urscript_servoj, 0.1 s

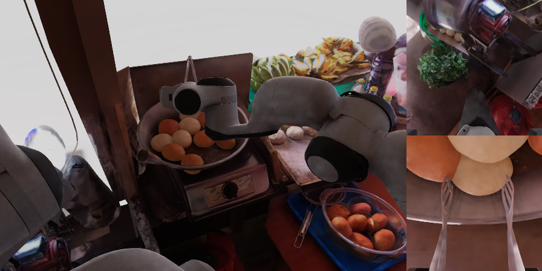R joints 44 47 -15 -72 -62 146 -42, 736 124 279, 85 -17 -51, 18 98 -2, 60. L joints 32 -59 15 -153 13 95 35, 154 512 408, 0 -1 -100, 75 -66 0, 78. Camera -242 279 983, 72 -15 -67, -20 -98 0
servoj([0.7744, 0.8252, -0.2688, -1.2489, -1.0907, 2.5428, -0.7271]) # right
rq_move(60) # right
servoj([0.5564, -1.0314, 0.2632, -2.6758, 0.2235, 1.6531, 0.6051]) # left
rq_move(0) # left

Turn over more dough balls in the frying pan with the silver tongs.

servoj([0.7713, 0.8942, -0.2854, -1.1960, -1.1127, 2.5735, -0.6747]) # right
rq_move(62) # right
